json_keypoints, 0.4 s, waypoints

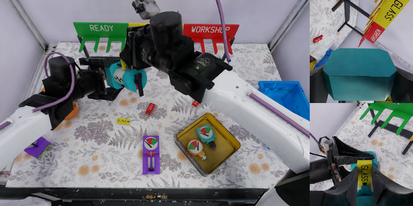R 394 88 324, 68 68 -28, 60 -73 -31, 21. L 402 128 223, 76 -47 -45, 56 12 82, 82. Camera 14 7 708, 50 0 -87, 1 -100 1
{"right": {"points": [312.4, 6.5, 358.3, 381.5, 102.9, 330.9, 406.4, 72.6, 318.0]}, "left": {"points": [310.3, 184.3, 277.0, 430.3, 134.7, 265.0, 373.5, 122.2, 181.4]}}

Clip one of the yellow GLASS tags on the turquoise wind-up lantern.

{"right": {"points": [314.0, 7.3, 356.5, 389.0, 96.1, 325.2, 401.1, 81.5, 319.0]}, "left": {"points": [310.3, 184.3, 276.8, 418.7, 132.2, 247.8, 384.9, 124.7, 198.0]}}
